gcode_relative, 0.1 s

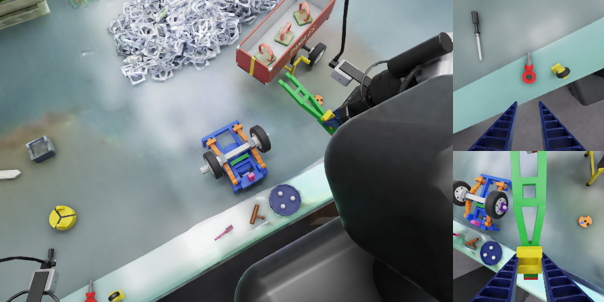R 296 -237 171, 36 37 -86, 39 -89 -22, 33. L 188 472 107, 16 -8 -98, -43 -91 0, 34. Camera 92 151 918, 31 -17 -94, -48 -88 0

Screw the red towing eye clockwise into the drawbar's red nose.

T1 G91 G1 X2.9 Y1.8 Z-2.8 A-1.4 B-1.9 C3.0 S0.0
T2 G91 G1 X0.0 Y0.0 Z0.0 A0.0 B0.0 C0.0 S34.2
